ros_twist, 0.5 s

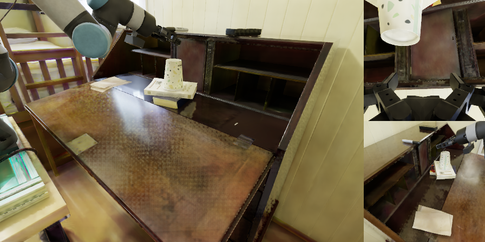R 611 -105 228, 89 -10 -44, 13 99 5, 85. Camera 70 -665 294, 65 59 -47, 68 -73 2

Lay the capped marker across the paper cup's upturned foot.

twist: {linear: {x: 0.028, y: 0.060, z: 0.067}, angular: {x: 0.03, y: 0.50, z: 0.05}}
gripper: {position: 0.085}
